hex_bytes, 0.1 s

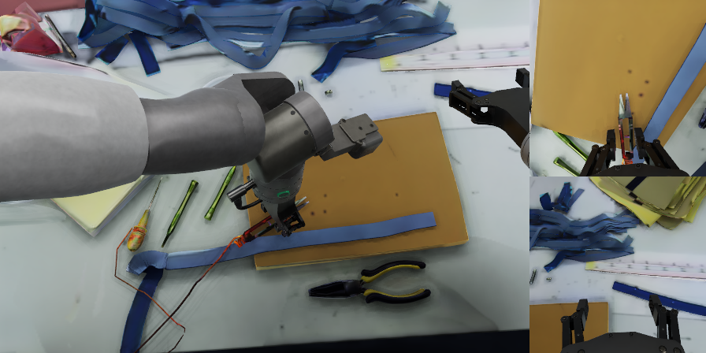R 265 691 368, -13 60 79, 98 -2 18, 72. L 13 819 246, 0 100 0, 55 0 -84, 24. Camera 856, 0 94 34, 100 0 0

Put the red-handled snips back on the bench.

8008008008008008000007FE8017AC7FA7FC802A90
